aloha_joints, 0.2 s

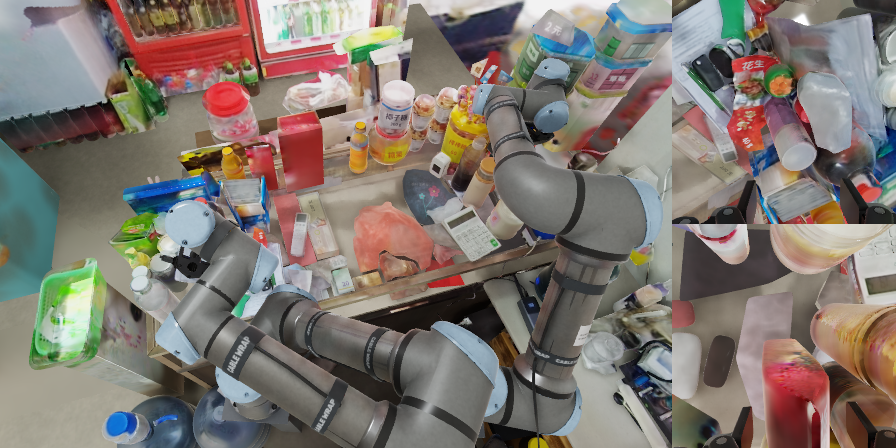R joints -97 -130 -66 -77 94 147, 712 -438 161, -5 8 -100, -43 90 9, 66. L joints -26 -35 -139 -75 71 -107, 296 341 295, 44 16 -88, 15 96 25, 61. Camera -151 43 1097, 52 2 -85, 6 -100 1
[-0.446, -0.605, -2.430, -1.316, 1.232, -1.870, 0.69, -1.694, -2.261, -1.159, -1.345, 1.642, 2.560, 0.76]

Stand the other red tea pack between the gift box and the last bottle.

[-0.446, -0.605, -2.430, -1.316, 1.232, -1.870, 0.69, -1.694, -2.262, -1.165, -1.336, 1.643, 2.558, 0.76]
